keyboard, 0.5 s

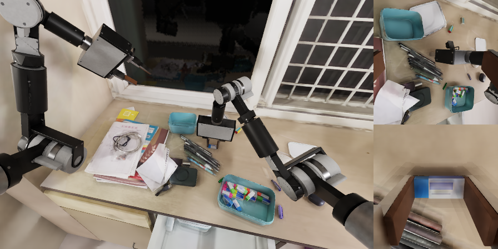R 116 610 509, 3 99 14, 97 0 -22, 36. L -152 289 532, 66 70 26, 75 -63 -22, 74. Base. Camera 629, 0 69 72, 100 0 0

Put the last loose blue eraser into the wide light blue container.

R> r44 x36
